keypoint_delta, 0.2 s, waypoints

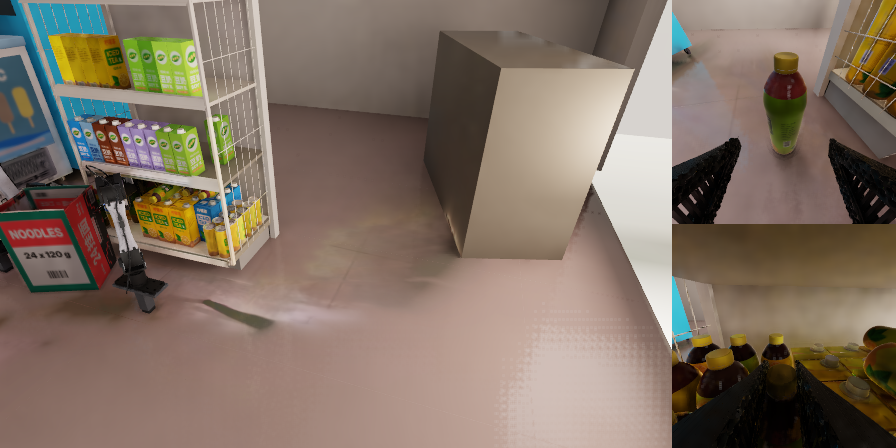R -928 826 1750, 39 -12 91, 92 1 -39, 30. L -1378 1005 1827, 51 38 77, 83 0 -55, 94. Camera 1074, 0 53 85, 100 0 0

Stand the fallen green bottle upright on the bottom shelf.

R511511509467519505462514523 L500500500504500497496500502
